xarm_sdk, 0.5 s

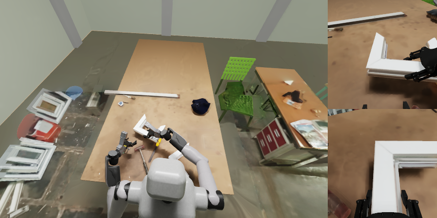R 504 213 89, 32 70 -63, 91 -42 0, 56. L 409 325 120, 78 -22 -58, -28 -96 -1, 70. Camera -84 29 1221, 62 3 -79, 8 -100 2
right.set_servo_cartesian([504.4, 213.5, 88.7, -179.8, -50.6, 65.2])
right.set_gripper_position(682)
left.set_servo_cartesian([409.2, 324.7, 120.0, -178.9, -54.2, -16.9])
left.set_gripper_position(850)

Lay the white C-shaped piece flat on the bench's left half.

right.set_servo_cartesian([491.9, 263.2, 43.3, -180.6, -50.1, 75.4])
right.set_gripper_position(189)
left.set_servo_cartesian([409.2, 324.7, 120.0, -178.8, -54.2, -16.9])
